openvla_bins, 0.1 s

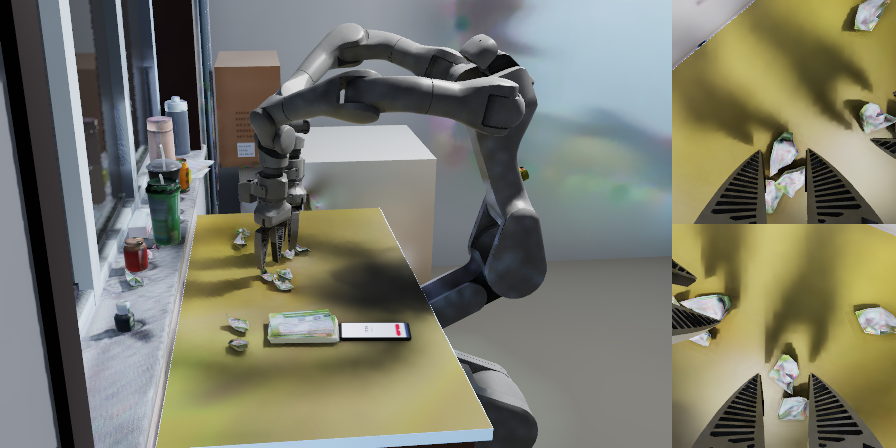R -137 46 2090, -5 95 32, -48 -30 82, 59. L -176 96 1953, -7 92 39, 54 -29 79, 54. Camera 811, 0 -94 -34

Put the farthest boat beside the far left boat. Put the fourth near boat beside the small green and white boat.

128 134 130 128 128 128 131 128 134 130 128 128 128 115
